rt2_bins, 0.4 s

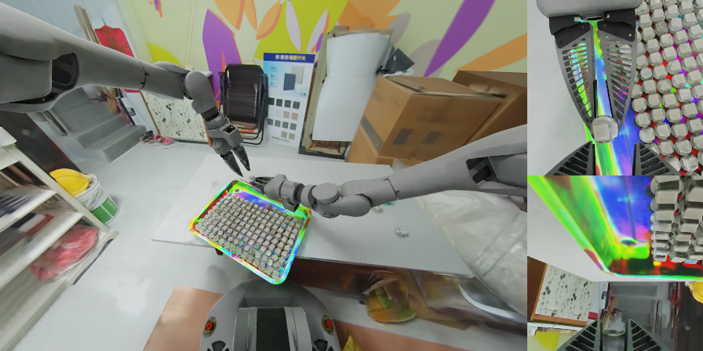R 568 59 154, 65 66 -38, -75 65 -15, 19. L 573 101 214, -3 -35 -93, -69 68 -24, 32. Base. Camera 51 25 646, 75 -1 -66, -1 -100 0

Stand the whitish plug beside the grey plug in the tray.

0 127 135 128 122 121 140 230 128 126 128 127 128 128 184 128 128 128
